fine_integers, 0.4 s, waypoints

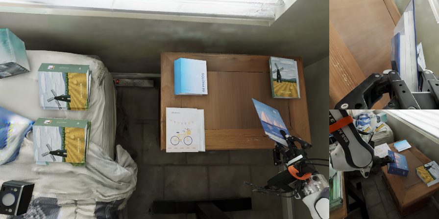R 434 -153 119, 83 8 -55, 51 -49 71, 27. Camera 427 323 876, 15 -9 -98, -5 -100 8
43412,-15337,11889,20851,12847,11805,2654

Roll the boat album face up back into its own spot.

43993,-18661,15790,26899,2855,15378,39
